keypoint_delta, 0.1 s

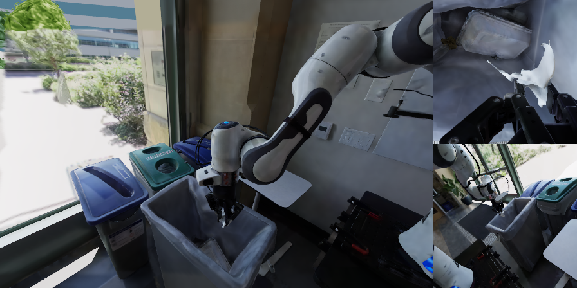R 55 504 430, 6 100 -8, 83 -9 -55, 28. Camera 698, 3 44 90, 100 -6 0

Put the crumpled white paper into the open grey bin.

R479500502518497485472503518
